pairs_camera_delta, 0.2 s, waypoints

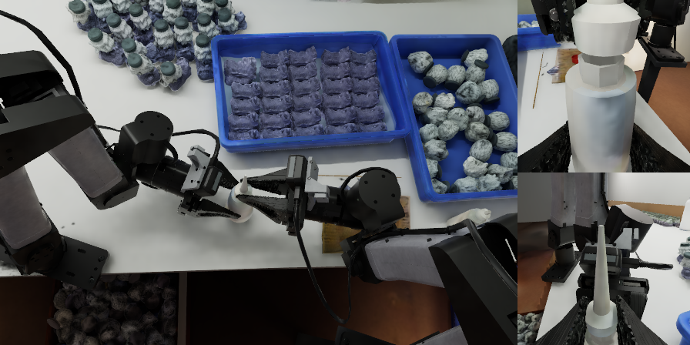R -19 27 585, -98 -17 -1, 16 -91 39, 24. L -37 52 659, 90 39 18, -30 88 -37, 45. Camera 700, 9 -35 -93

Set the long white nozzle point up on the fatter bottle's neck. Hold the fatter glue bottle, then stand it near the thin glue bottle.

R: position x=-3 y=+2 z=+11 rotation rx=+0.6 ry=-0.1 rz=+0.4 grip=-24 | L: position x=+0 y=+0 z=-1 rotation rx=+0.0 ry=+0.1 rz=+0.0 grip=-45
